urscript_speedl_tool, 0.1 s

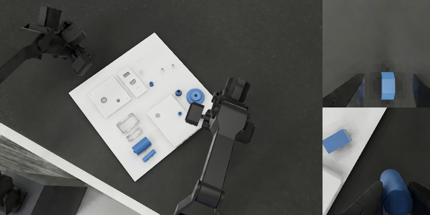R 163 812 191, 7 98 16, 93 0 -36, 12. L -274 845 459, 38 87 31, 63 0 -78, 30. Camera 897, -1 96 29, 100 1 0

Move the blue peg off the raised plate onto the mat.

speedl(in_tool([-0.009, 0.000, 0.047, 0.00, 0.00, 0.00]), a=5) # right
rq_move(234) # right
speedl(in_tool([0.000, 0.000, 0.000, 0.00, 0.00, 0.00]), a=5) # left
rq_move(168) # left
